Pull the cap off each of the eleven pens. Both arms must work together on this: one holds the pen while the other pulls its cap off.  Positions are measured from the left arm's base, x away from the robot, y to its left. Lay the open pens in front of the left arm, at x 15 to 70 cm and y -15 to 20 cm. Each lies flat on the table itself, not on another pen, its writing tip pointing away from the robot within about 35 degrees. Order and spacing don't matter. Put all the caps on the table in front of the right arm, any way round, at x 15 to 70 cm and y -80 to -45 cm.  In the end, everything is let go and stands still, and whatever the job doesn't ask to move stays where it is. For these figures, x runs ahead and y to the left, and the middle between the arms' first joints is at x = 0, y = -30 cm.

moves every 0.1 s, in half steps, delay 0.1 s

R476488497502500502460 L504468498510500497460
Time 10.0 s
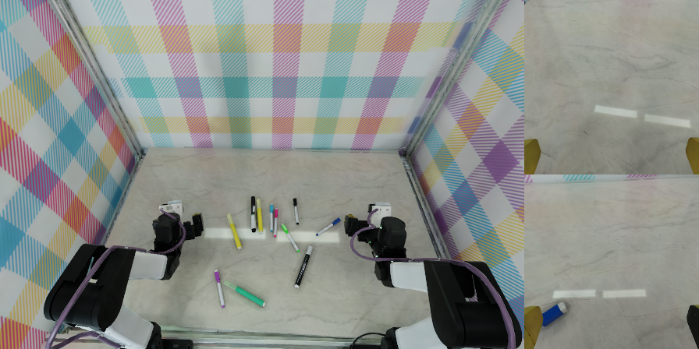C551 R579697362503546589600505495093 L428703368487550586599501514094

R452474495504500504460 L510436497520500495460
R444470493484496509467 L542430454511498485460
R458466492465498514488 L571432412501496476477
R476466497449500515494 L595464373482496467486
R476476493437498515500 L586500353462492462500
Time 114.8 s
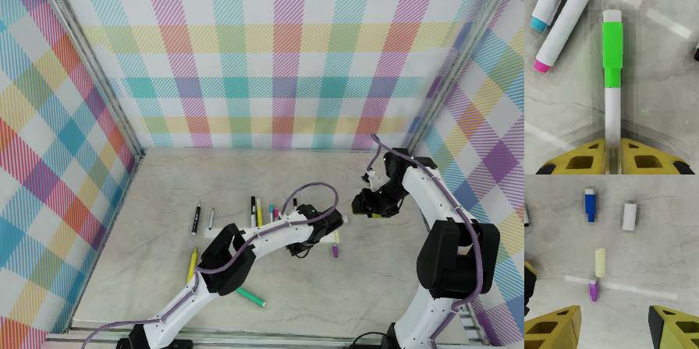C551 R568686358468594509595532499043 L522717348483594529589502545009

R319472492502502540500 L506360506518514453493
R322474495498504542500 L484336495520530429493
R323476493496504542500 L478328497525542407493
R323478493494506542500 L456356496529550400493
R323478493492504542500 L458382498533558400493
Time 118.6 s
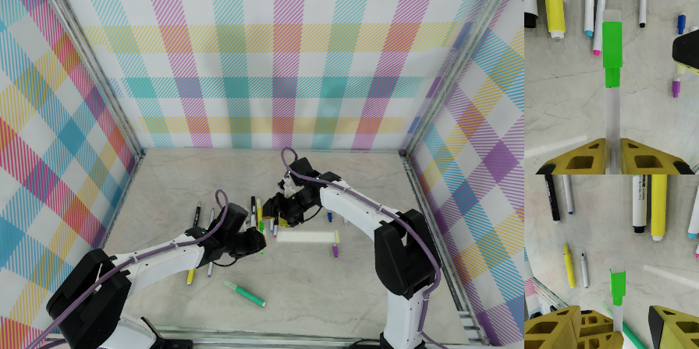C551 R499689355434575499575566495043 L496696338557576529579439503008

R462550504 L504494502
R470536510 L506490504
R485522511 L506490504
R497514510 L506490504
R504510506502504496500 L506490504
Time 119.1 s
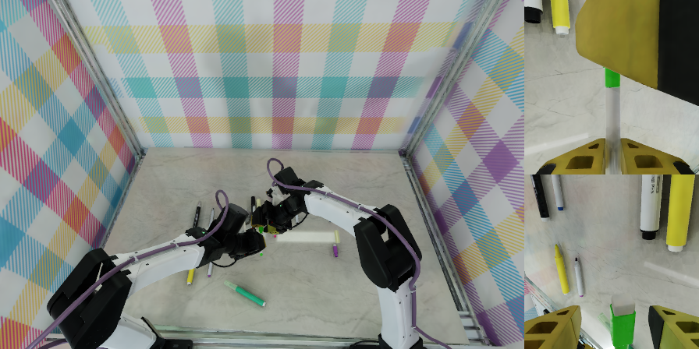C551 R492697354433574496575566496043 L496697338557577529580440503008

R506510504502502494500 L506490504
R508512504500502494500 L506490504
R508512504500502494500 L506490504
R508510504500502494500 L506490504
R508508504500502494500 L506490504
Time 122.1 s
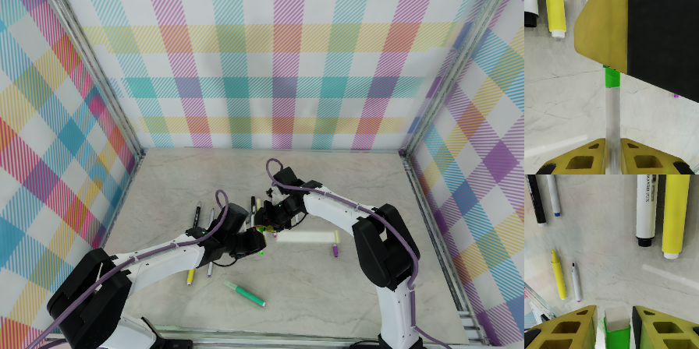C551 R492698355435576497576565496017 L496696338558576529579439503008

R504502496498500498489
R504502496498500498489
R504502496498500498489
R504502496
R504502496
R505498510504502500490 L499502490496504500493
R507494524510506499490 L501510478492506500493
R510488542516508501490 L500516462484510503493
R511482559524510501490 L499524446478514503493
R512474577532514502490 L498532428472516505493
R515466597540518504490 L497540410464520506493
R520456617548522503490 L494546392458524508493
R523446637554524505490 L493552374450528509493
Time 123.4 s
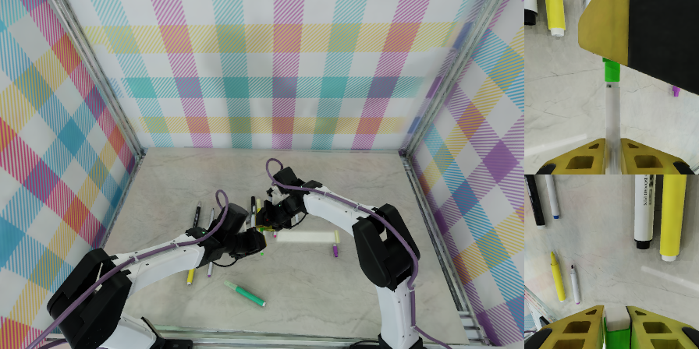C551 R493698358436577502577564496013 L497696336558577526579439503008

R558456569538516492490 L437542407465520522493
R588472493519508479490 L383528446484510533493
R619486432504502466490 L342518468498506542493
R639482400498498460490 L323516481505504548493
R647482394496498456490 L317524482505506554493
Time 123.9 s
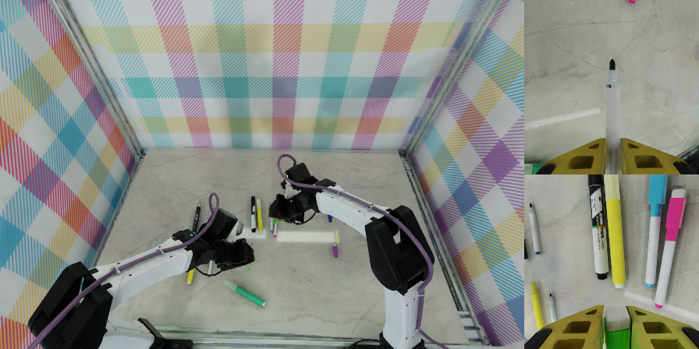C551 R506697362446583516583555497013 L484697328552584517585447503008

R648494386491496452490 L316532476503508558493
R652506380487496451490 L316534472503510560493
R654512374485496449490 L318530470503510560493
R656514374483496449490 L320530471503512558493
R656514374483496449490 L324530473501512558493
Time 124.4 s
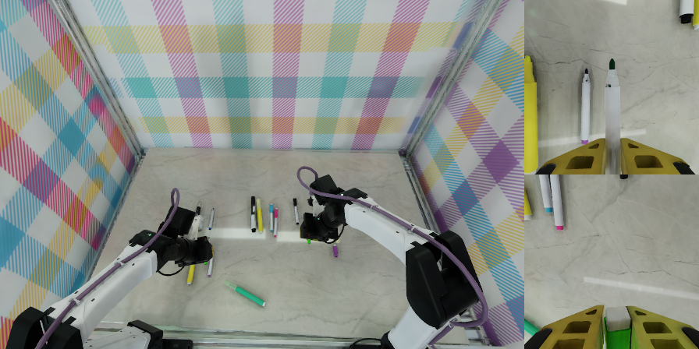C551 R531697343470595509595531495013 L452696332527591531596471502008

R638534387483496451490 L350552472499512554493
R623554397483496453490 L378572470497514550493
R582572430488496467490 L426590470494516534493
R552578459495496478490 L459590482495514522493
R527562489503498488490 L484572495497510512493
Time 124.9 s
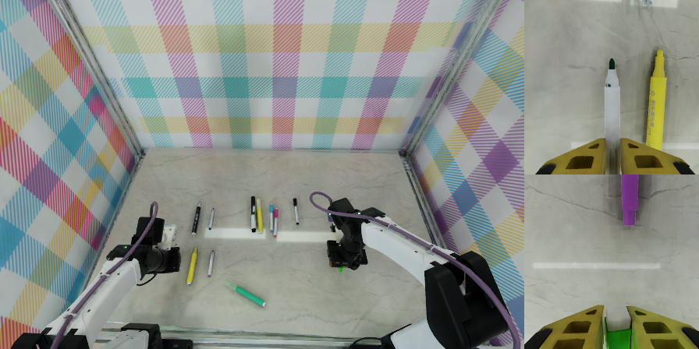C551 R552706324495600497600505494013 L428705330503594535600497500008

R514552505508498494490 L490560499496506508493
R510540507508498496490 L492544498496504506493
R510534501506498498490 L494538492496504504493
R510528499 L493536488494504504493
R510526495 L493540482490502505493
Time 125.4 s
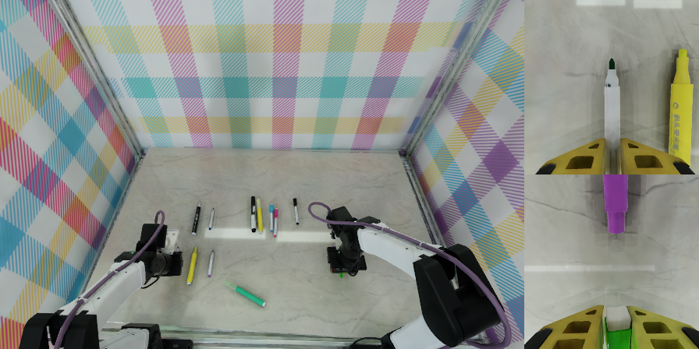C551 R553714324497600499600503495013 L427712331501593537600500497008

R512524493 L493540480488502505493
R512524491 L493540478488502503493
R512520491 L493536476488502503493
R512516491 L495530476488502503493
R511512489 L495526476488502503493
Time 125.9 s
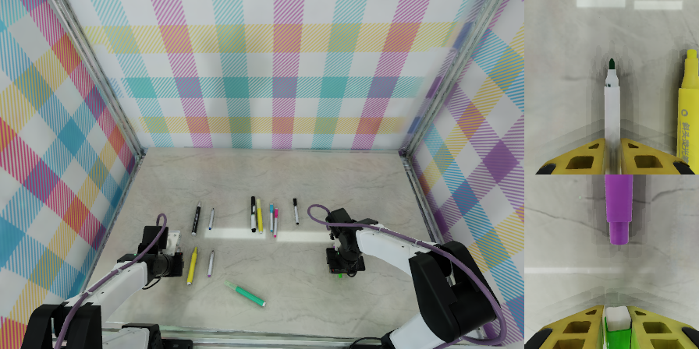C551 R553716325497600499600503495013 L427715332501592538600500497008

R513512489 L495526476488502503493
R513512487 L495526474488502503493
R513512487 L495526472486502503493
R513512487 L495528472486502503493
R513512487 L495526472486502503493
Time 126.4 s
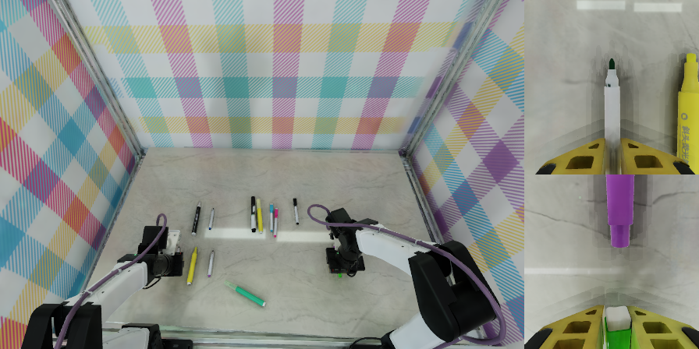C551 R553716325497600500600503495012 L427715333501592539600500497008

R513512487 L495526472486502503493
R513512487 L495526472486502503493
R512508491 L495526472486502503493
R508502498 L495526472486502503493
R506502498 L495524474486502503493
R508502498 L495516480490500503493
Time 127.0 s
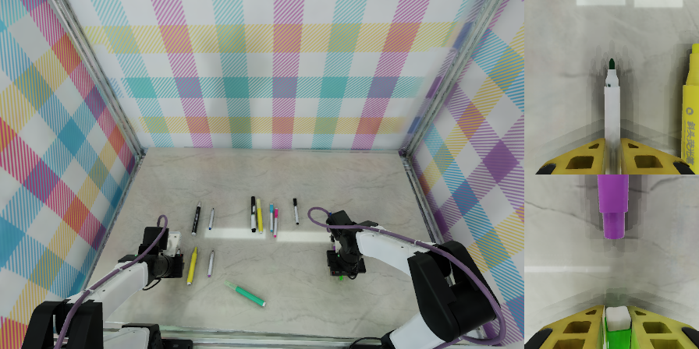C551 R554717324498600499600502496012 L427717331501593536600500496008

R508502498 L497508488494500502493
R508502498 L497506490
R508502498 L497506490
R508502498 L497506490
R508502498 L497506490
R508502498 L497506490
R508502498 L497506490
R508502498 L497506490
R508502498 L497504490
R508502498 L497504490
R508502498 L497504490
R506494502504502500514 L498496494500500500525
R504486506508502500512 L498488500504500500525
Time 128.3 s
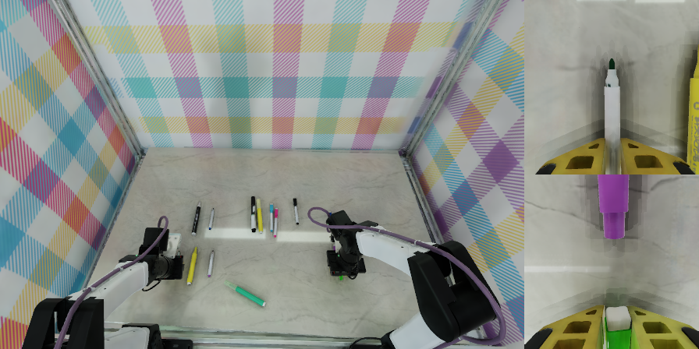C551 R554717324498600499600502496013 L426718330500594535600501496010

R501458518520502505510 L501456516520500499520
R497430528532502508500 L508424532536502496500
R503390548543502520500 L537384552554502491500
R511370559544500528500 L564362565563502487500
R544386574525500527500 L612392566543500480500
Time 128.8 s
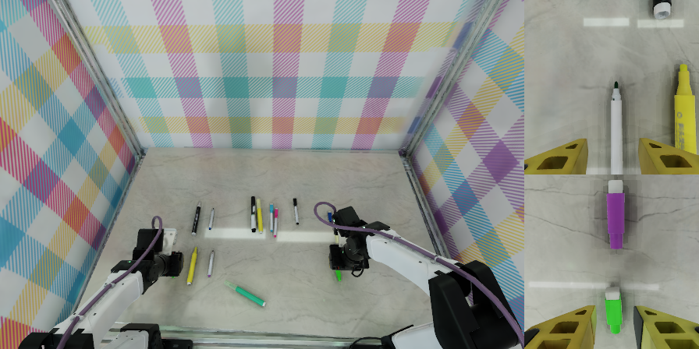C551 R555708329493599515600508495023 L427708334499586550600503496032

R563400585509494526500 L642418571525496475500
R575426590493488524500 L661438582513490475500
R576450582479484523500 L663450585509484478500
R566466565473480525500 L663452585509480479500
R555468549473482525500 L665446589513478477500
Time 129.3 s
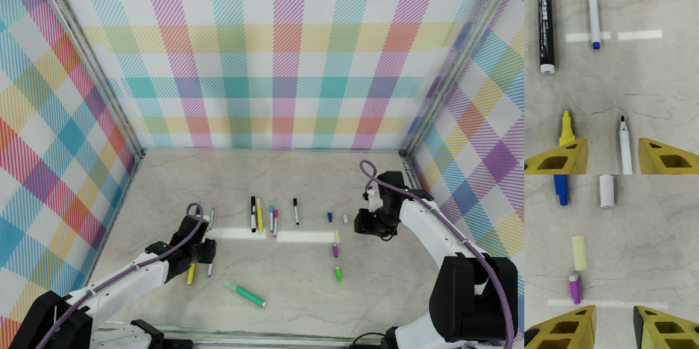C551 R574693350484597520598518490023 L454702342507585552599498490032

R536468530479484521500 L667448587511480479500
R523468521485486517500 L664458577507482484500
R502474502491488515500 L662466570503484488500
R490480493493492512500 L659472562501486490500
R483486487495496512500 L657478558500488492500
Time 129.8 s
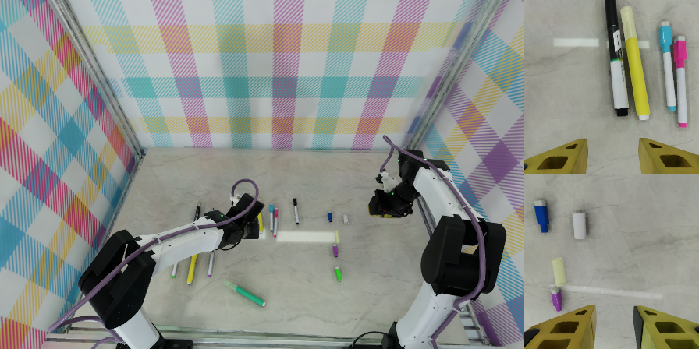C551 R584690359479597511597522494023 L487698357510584554600492495032

R481486491497498512500 L655480554500488494500
R484486497499498510500 L653486550498490498500
R484486497499498510500 L653492546496490500500
R484486497499498510500 L624518533494492506500
R486486499499498510500 L593544517491492511500
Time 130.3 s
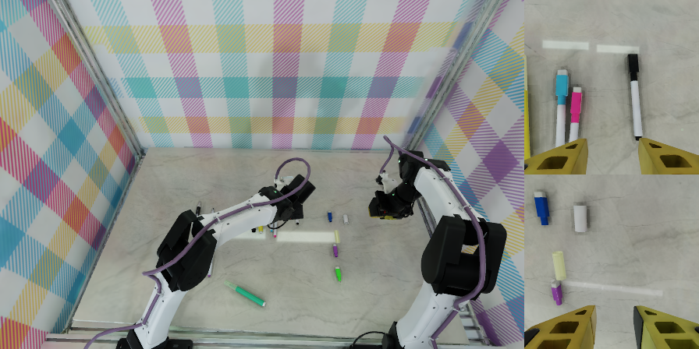C551 R584690358478597509597523495023 L520697371511583554599489497032

R486486499499498510500 L540568496487492517500
R486486499499500510500 L509576485485492517500
R486486501499500510500 L493552480491494513500
R486486501499500510500 L501518486496496504500
R486486501499500510500 L512494495
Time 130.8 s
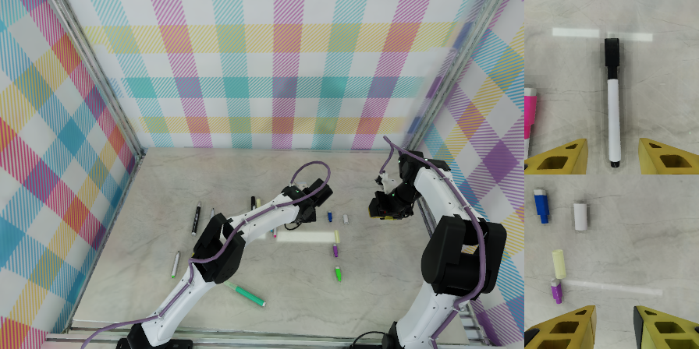C551 R584690357478597508597523495023 L526709372502588548600498500032

R486486501501500510500 L512492495
R486486501501500510500 L512492495
R486486501501500510500 L514492495
R486486501501500510500 L512492495
R486486501501500510500 L512492495
R488488501500500508500 L514492495
R492490502 L512492495
R496494500 L512492495
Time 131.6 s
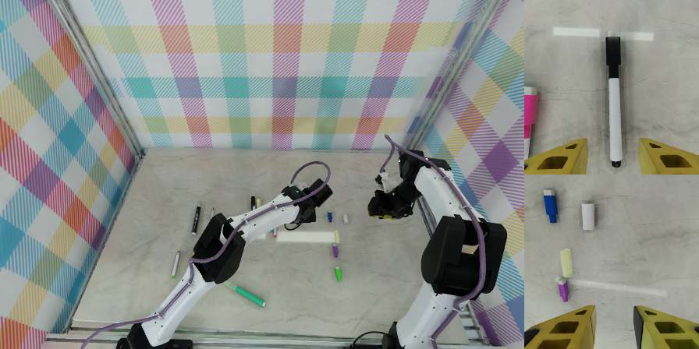C551 R583689357475596509597525495023 L526710372502588548600498500032

R498496500 L512492495
L514492495
L512492495
L512492495
L514492495
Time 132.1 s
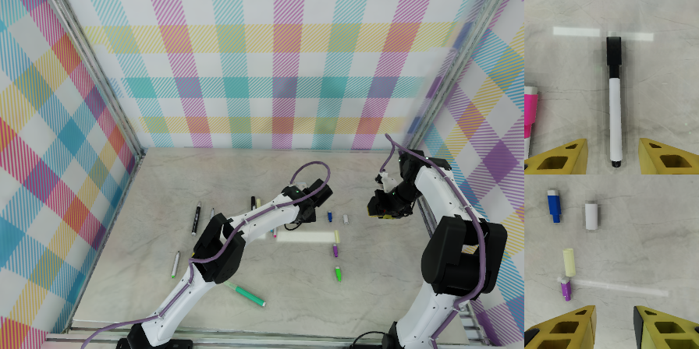C551 R582688357474596509596527496023 L526710372502588548600498501032

L514492495
L514492495
L514492495
L514492495
L512492497
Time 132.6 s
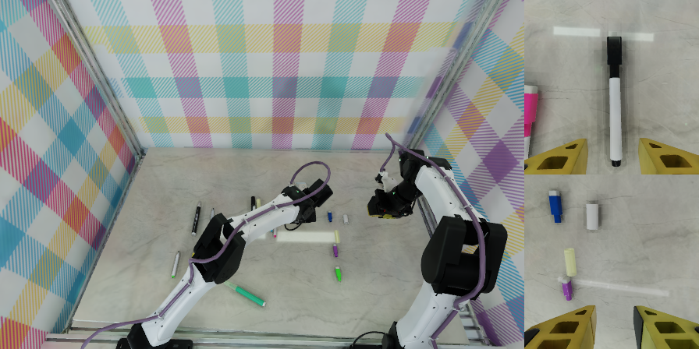C551 R582688357474596509596527495023 L526710372501588548600498501032

L510492499
L510492501
L510492499
L510492499
L510494499
L510494499
L506498500
L504504500500498498500
L500508500
L504514500498498498500
L506520500
L508524498496498498500
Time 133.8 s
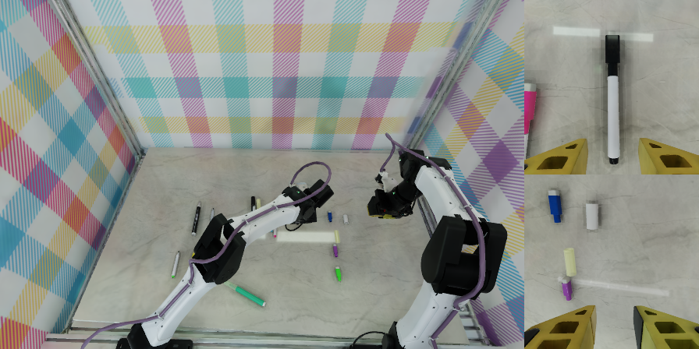C551 R582688357474596508596527495023 L527709372501588548600498502032

L506528498
L506528498
L506522500
L506526498496500498500
L504532498
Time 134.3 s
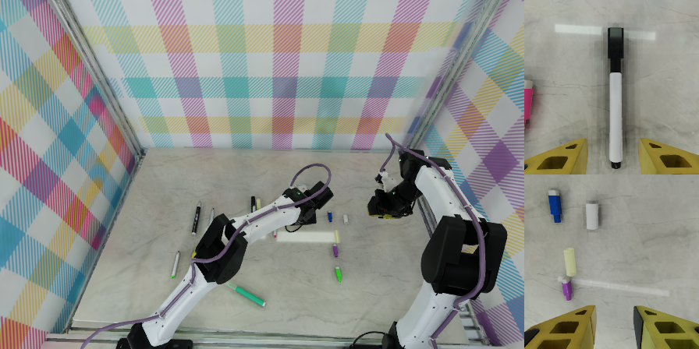C551 R582688357474596508596527495023 L526712372500588547600498502032

L504534498496500500500
L504536498
L504536496494500500500
L504534498
L504534498
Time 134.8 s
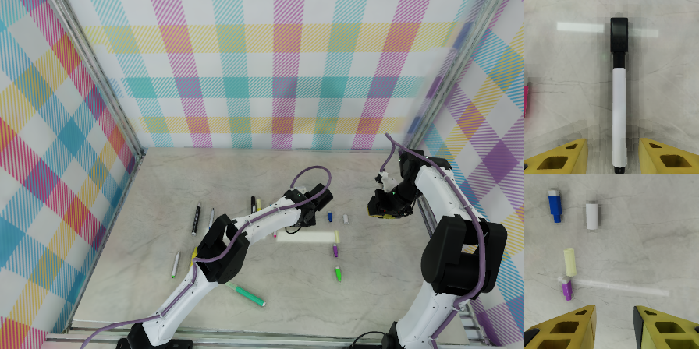C551 R582688357474596508596527495023 L526715371499589545600500502032

L504530498496500500500
L504528498
L504532498
L504532498496500500500
L500500500500500500500
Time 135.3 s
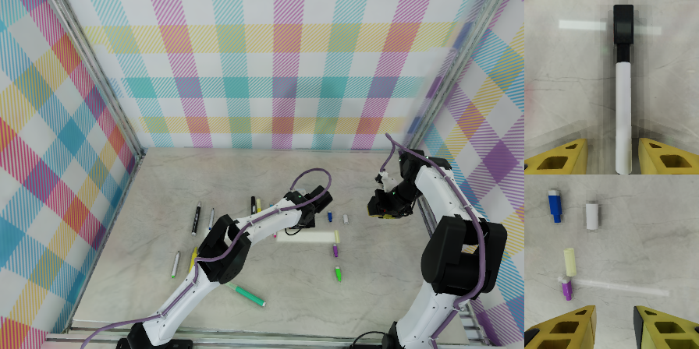C551 R582688357474596508596527495023 L525717371497589545600502502032

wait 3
R500500500500500500520 L500502500500500500468
R500500500500500500520 L500504500500500500468
R500500500500500500511 L500504500500500500487
L500504500498500500493
R464494500502500506500 L504480502502500496493
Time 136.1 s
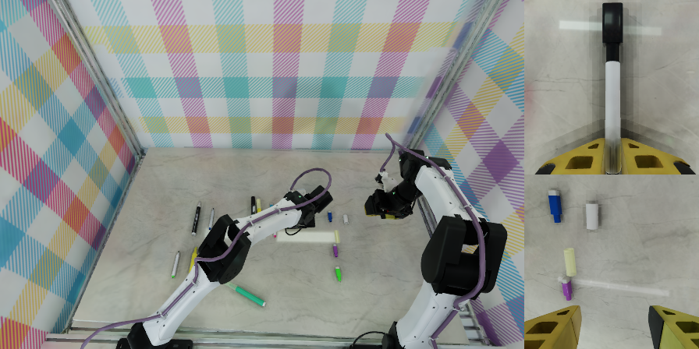C551 R582688357474596508596527495043 L525717371497589545600502503009

R428488500505498512500 L508458504506500492493
R376478499507498522500 L506410500509500478493
R330470497512496529500 L502364494512500463493
R310460496514496535500 L478344463513502445493
R310448500516500539500 L469334446514502427493
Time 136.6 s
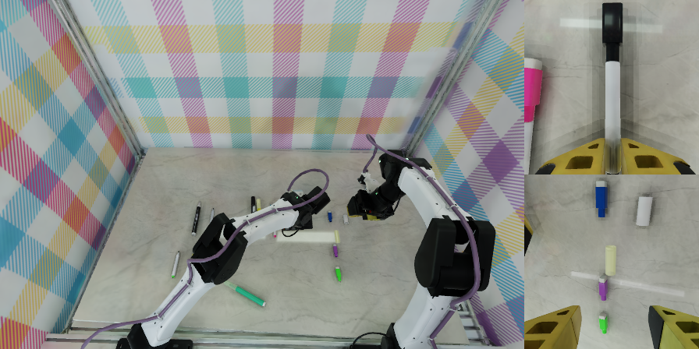C551 R568688357466594506594534497043 L523716369497590544600502502009

R314446504514502541500 L458356426512504417493
R314450504512504543500 L460380428511504413493
R312452502506504544500 L456404426511506413493
R312452500504504544500 L456414422509508413493
R328470503500504540500 L464418428512510417493
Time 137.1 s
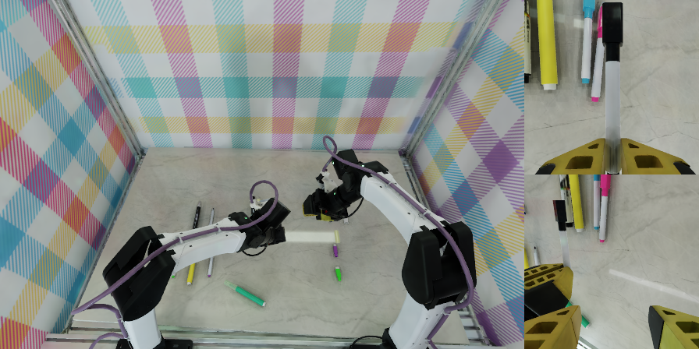C551 R528681355445583505584555502043 L504698346529585544594467502009

R344490510494504534500 L475418437512510421493
R383522516489506523500 L498448466509508439493
R413544521487506513500 L515478487502508458493
R447526519494506508500 L526484503502508470493
R465500520504504508500 L524480507503506476493
